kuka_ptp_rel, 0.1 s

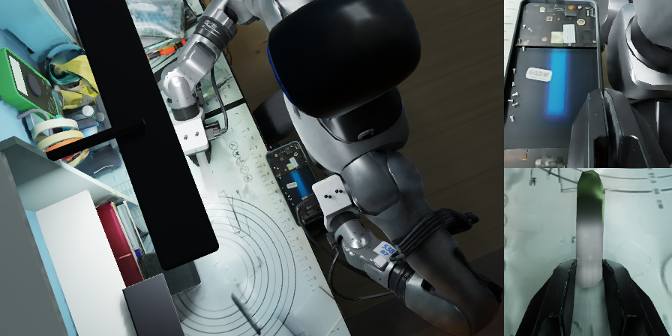R joints -19 -41 27 -17 5 27 56, 207 -59 12, 7 70 -71, 99 -10 0, 18. L joints 35 87 -29 -41 -10 -8 -17, 17 80 24, -5 -77 -63, -99 -3 10, 2. Camera 196 163 879, -8 -19 -98, -92 39 0

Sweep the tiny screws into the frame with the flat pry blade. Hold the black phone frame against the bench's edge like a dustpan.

R: GRIP(0.0)
L: PTP_REL {A1 -4.42, A2 -1.44, A3 0.48, A4 0.92, A5 -2.95, A6 1.99, A7 -3.33}
L: GRIP(0.0)
